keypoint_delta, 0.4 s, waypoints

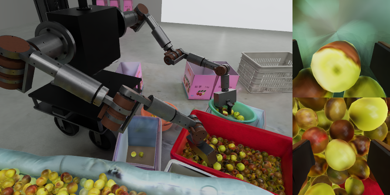R 293 756 548, 38 93 -1, 42 -18 -89, 55. L 507 730 892, 12 93 -34, -92 -3 -40, 62. Base. Camera 952, 0 56 83, 100 0 0

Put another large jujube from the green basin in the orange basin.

R501507502504499495499502505 L501506498506501502496500497 B500500500
